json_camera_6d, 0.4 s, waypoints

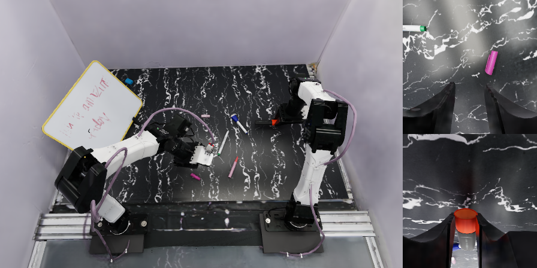R 333 -52 1117, -1 49 87, 0 87 -49, 25. L -29 102 954, 61 45 65, -31 89 -33, 36. Camera 970, 0 -51 -86
{"right": {"position": [0.333, -0.052, 1.117], "rotation": [1.000, -0.001, 0.006, 0.003, 0.874, -0.485], "gripper": 0.025}, "left": {"position": [-0.029, 0.102, 0.954], "rotation": [0.731, 0.000, -0.682, -0.309, 0.891, -0.331], "gripper": 0.036}}

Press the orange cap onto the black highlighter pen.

{"right": {"position": [0.333, -0.039, 1.133], "rotation": [1.000, -0.016, 0.015, 0.021, 0.859, -0.512], "gripper": 0.000}, "left": {"position": [-0.032, 0.122, 0.961], "rotation": [0.747, 0.055, -0.663, -0.422, 0.810, -0.408], "gripper": 0.036}}
